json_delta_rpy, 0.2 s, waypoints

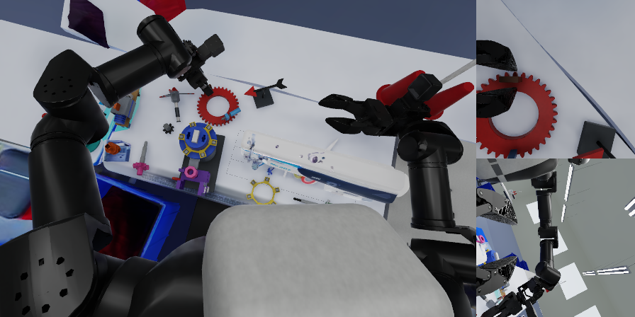R 418 -91 340, -23 94 25, 87 31 -38, 53. L 555 279 42, 19 -18 -96, -70 -72 0, 26. Camera 149 58 863, 20 5 -98, 24 -97 0

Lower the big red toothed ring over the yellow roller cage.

{"right": {"position": {"x": 0.0, "y": 0.0, "z": 0.1}, "grip": 0.58}, "left": {"position": {"x": -0.2, "y": -0.3, "z": -2.0}, "rotation": {"roll": 0.0, "pitch": 0.5, "yaw": 0.0}, "grip": 0.00}}
